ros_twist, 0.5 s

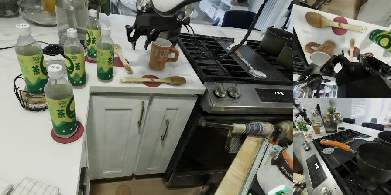R 684 57 123, 17 -13 -98, 50 87 -3, 50. Camera 210 625 461, 44 -64 -63, -74 -66 15

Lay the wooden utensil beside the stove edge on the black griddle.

twist: {linear: {x: 0.099, y: -0.023, z: -0.094}, angular: {x: 0.13, y: 0.27, z: 0.02}}
gripper: {position: 0.050}
